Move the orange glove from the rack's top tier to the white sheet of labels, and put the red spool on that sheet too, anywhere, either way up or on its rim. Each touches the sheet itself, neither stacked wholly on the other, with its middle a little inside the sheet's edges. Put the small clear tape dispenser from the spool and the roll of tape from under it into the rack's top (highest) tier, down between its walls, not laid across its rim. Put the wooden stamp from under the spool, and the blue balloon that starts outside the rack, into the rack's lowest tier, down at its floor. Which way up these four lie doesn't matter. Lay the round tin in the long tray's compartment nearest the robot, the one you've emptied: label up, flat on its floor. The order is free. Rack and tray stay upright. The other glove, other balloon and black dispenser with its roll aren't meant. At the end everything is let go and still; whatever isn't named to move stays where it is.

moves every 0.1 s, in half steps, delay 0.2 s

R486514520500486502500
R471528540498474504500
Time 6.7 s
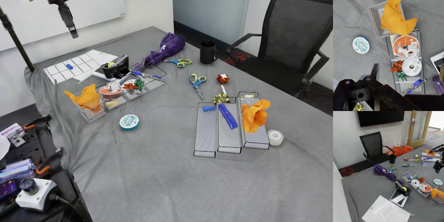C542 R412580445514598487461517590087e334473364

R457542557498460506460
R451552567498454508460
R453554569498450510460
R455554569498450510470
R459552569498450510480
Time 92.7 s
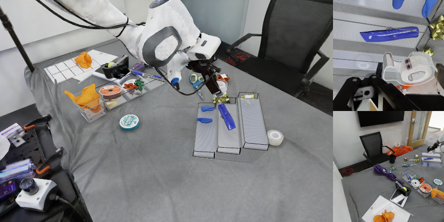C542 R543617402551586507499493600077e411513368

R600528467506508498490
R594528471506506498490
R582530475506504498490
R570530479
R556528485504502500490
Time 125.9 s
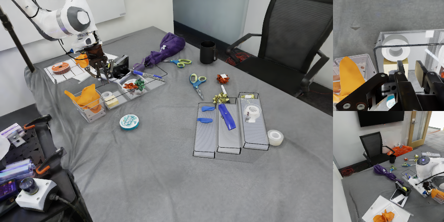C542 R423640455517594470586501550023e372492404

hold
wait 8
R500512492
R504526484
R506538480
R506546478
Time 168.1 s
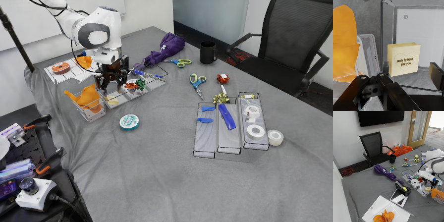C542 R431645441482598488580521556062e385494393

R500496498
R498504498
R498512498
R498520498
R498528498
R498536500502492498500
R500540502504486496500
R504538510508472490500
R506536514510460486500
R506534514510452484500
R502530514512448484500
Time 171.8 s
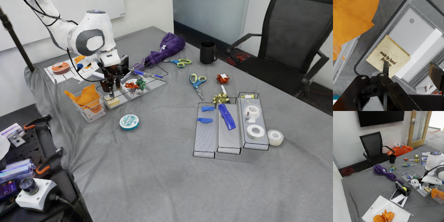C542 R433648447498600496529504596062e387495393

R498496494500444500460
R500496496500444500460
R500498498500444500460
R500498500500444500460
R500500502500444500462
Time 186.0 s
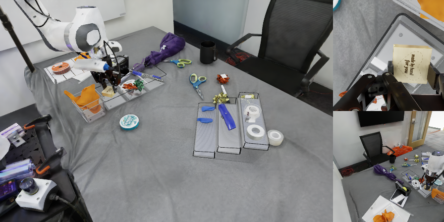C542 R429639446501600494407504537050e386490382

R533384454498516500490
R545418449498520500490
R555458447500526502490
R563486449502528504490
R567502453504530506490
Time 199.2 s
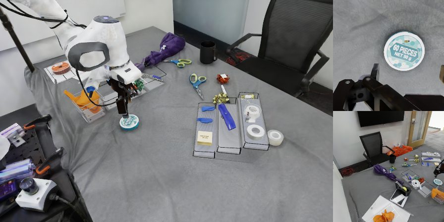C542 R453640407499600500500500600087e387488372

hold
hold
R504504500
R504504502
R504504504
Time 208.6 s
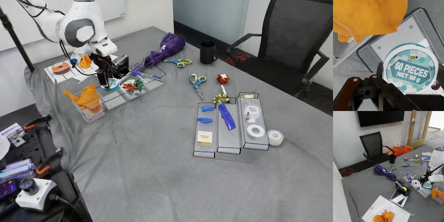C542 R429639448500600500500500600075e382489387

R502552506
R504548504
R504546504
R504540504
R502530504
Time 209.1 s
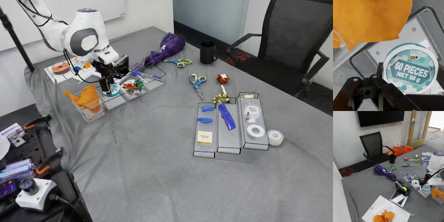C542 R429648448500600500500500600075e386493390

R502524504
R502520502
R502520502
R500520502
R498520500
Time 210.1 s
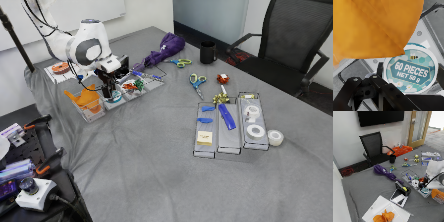C542 R428656448500600500500500600075e390498394

hold
hold
R500500500500498500514
R500500500500498500506
R500500500500498500506
hold
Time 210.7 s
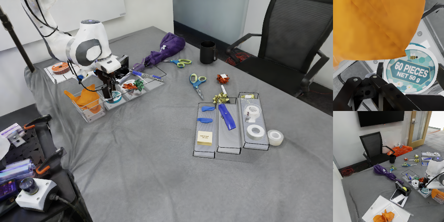C542 R429656448500600500500500600078e390498394

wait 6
R500480500
R500460500
R500438498
R498420496
R494388488
R488362484
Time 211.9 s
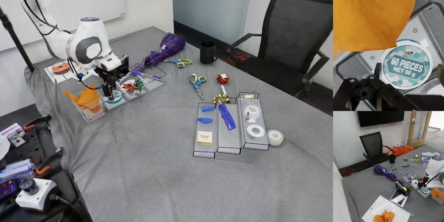C542 R430652450501600501500499600081e388495392

R484352480
R478354476
R474396472
R474438472
R474474474
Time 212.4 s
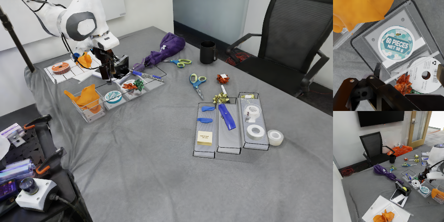C542 R432631452502600501500499600081e379486385

R476492478498500506500
R478496480498500506500
R480494484498500506500
R484492488
R490490492
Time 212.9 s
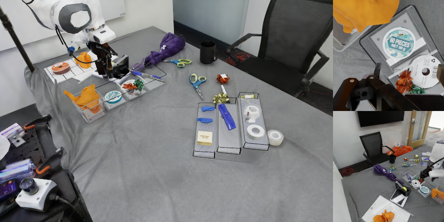C542 R430627449501600500500500600081e374483383

R494492496
R498494498
hold
hold
hold
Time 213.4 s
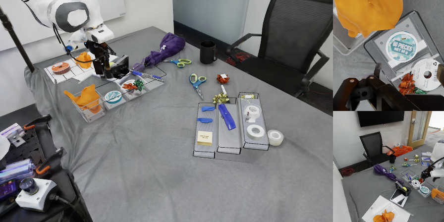C542 R428626448500600499500501600081e372482382

hold
hold
hold
hold
hold
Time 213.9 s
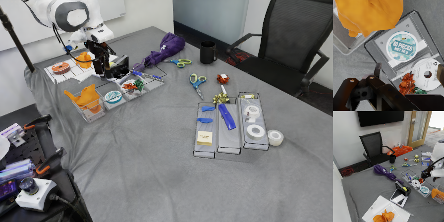C542 R428626448500600499500501600081e372482382

hold
hold
hold
hold
hold
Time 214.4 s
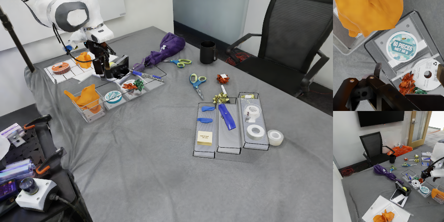C542 R428626448500600499500501600081e372482382

hold
hold
hold
hold
hold
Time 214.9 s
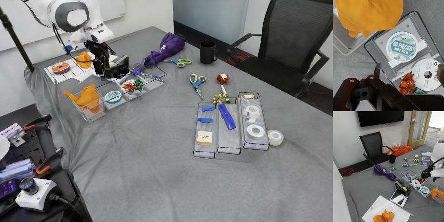C542 R428626448500600499500501600081e372482382

done
